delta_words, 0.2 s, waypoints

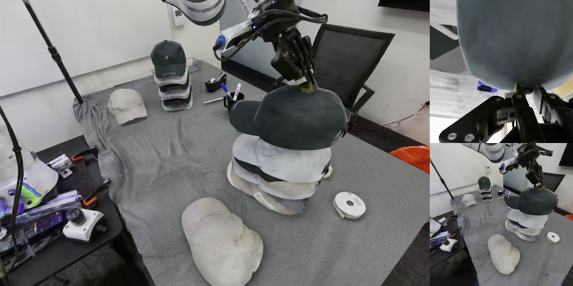R 177 211 394, 47 80 -38, 61 1 79, 17. Camera 617, -4 67 74, 100 6 0

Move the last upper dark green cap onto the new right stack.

R right 25 down 38 away 15 tipnear 2 tipleft 1 close 17
